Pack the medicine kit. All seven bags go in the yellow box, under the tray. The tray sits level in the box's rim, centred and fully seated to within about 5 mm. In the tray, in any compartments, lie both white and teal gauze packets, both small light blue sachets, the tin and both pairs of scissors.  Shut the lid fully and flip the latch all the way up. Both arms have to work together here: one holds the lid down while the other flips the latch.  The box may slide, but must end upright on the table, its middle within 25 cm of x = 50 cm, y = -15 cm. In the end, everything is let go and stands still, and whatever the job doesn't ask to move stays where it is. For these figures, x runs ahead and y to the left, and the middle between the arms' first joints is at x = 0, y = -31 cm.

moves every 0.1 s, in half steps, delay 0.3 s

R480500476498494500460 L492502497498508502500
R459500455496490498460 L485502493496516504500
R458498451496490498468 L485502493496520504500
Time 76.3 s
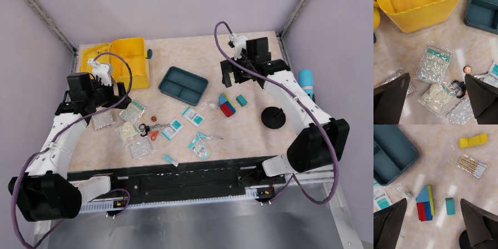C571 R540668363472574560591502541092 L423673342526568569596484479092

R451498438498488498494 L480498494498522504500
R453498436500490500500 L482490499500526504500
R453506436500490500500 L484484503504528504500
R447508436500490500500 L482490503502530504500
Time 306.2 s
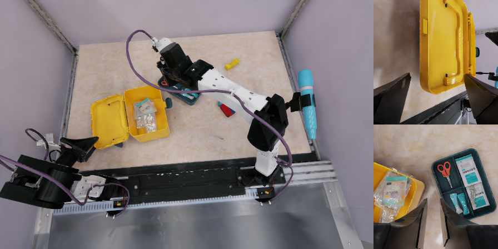C571 R474664361452565559580505560023 L397686299534530589544411512090

R541470535525468514500
R532486529527466516500
R522498522527466516500
R505506516527466516500
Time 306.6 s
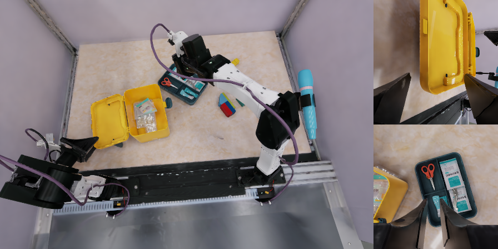C571 R486666370446562558576505565023 L397686299534530589544411512090

R491508513529468518500
R481512509529470516500
R479502506525476514500
R479502508523478512500
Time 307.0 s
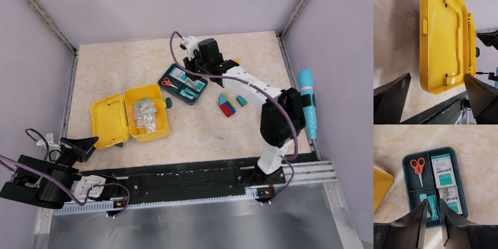C571 R493676374439558554569505572023 L397686299534530589544411512090

R479504510519482512500
R481510507517482509500
R486514503513484507500
R486506503513486507500
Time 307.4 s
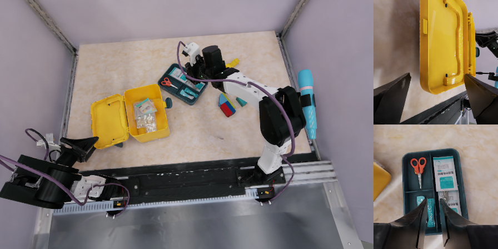C571 R493681374432551553563504577023 L397686299534530589544411512090

R488498503513488507500
R488494505512488505500
R488496503512488505500
R488500503510488505500
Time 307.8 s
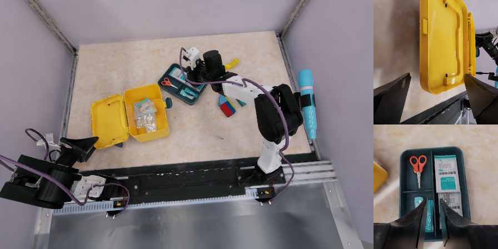C571 R492687374430549551560503580023 L397686299534530589544411512090

R490502501510488505500
R490496499508490503500
R490490499508490503500
R490484499508492503500
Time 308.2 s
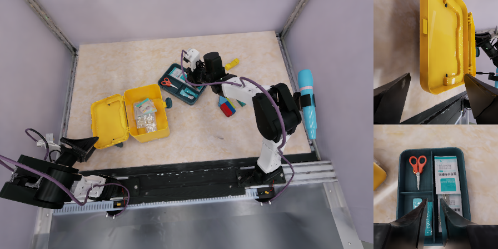C571 R492689374428547551559503581023 L397686299534530589544411512090

R490484499508492503500
R490484499508492503500
R490484499508492503500
R492486497506492502500
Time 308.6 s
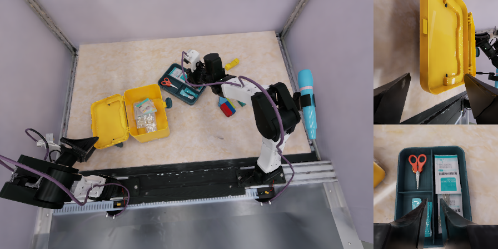C571 R492690375428547551559502581023 L397686299534530589544411512090

R494488498506494502500
R496492500
R498492500
R500494500
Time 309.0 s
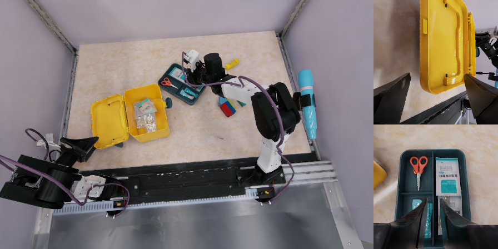C571 R491689375426545550557501582023 L397686299534530589544411512090

R500496500
hold
R500496500
hold
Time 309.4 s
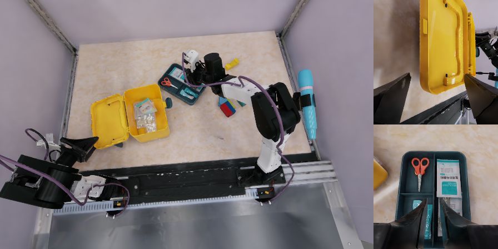C571 R490689374425544549555500583023 L397686299534530589544411512090

R500496500
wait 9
R500518500
R500536500
R500540500
R500546502
R498552504
R500562504
R500560502494502498500
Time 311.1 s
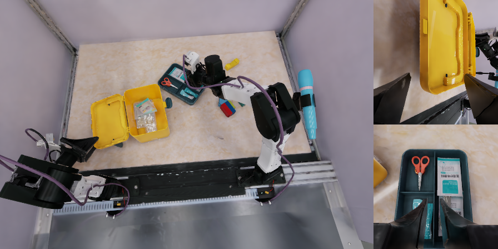C571 R491690374425543550555500583023 L397686299534530589544411512090

R500554502494502498500
R500546502
R500546502
R500552502
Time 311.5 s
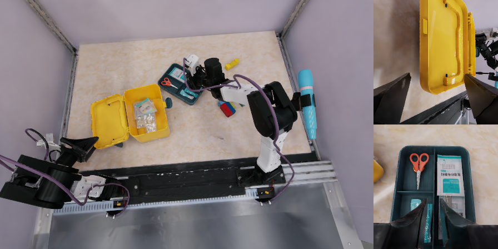C571 R491694374425543550555499583023 L397686299534530589544411512090

R500556500494502498500
R502550500494502498500
R502542500494502498500
R502534500494502498500
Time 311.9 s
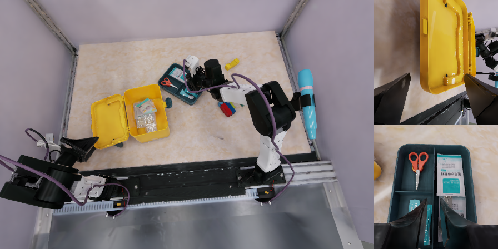C571 R490696374425542551555499583023 L397686299534530589544411512090

R500532500
R502532500494502498500
R502532500494502498500
R502530500494502498500
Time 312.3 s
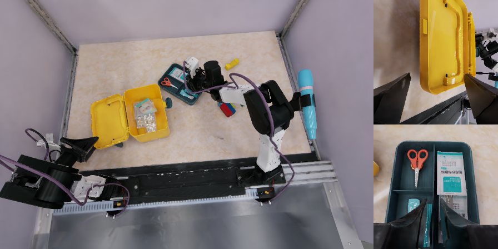C571 R490698374425542551555499583023 L397686299534530589544411512090

R500520500
R500506502
R498496502
R498494502
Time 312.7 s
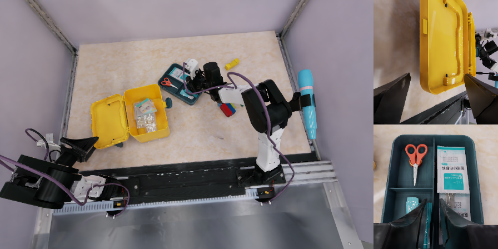C571 R491701374426544550556500583023 L397686299534530589544411512090

R498494502
R500494502
R500494502
R498494502
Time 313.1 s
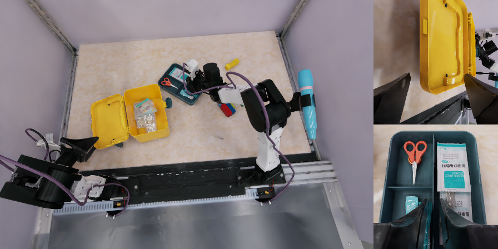C571 R491702374426545550556501583023 L397686299534530589544411512090

R498494502
R498494502
R500494502
R500494502
R500494502
R498496502
R498496502
R498496502
R500496502
R500494502
R500496502
R498496502502500500478
R498496502502500500478
R500496502502500500487
R500496502
R500496502
hold
